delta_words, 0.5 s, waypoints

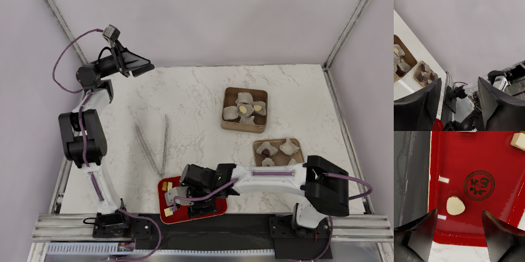R -21 903 237, -43 90 -7, -30 -7 95, 63. L -179 616 604, 95 -18 25, -3 -87 -50, 51. Camera 969, -3 87 49, 100 3 0

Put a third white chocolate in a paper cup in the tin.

R right 3 down 12 away 1 tipright 2 close 6 L right 0 open 1
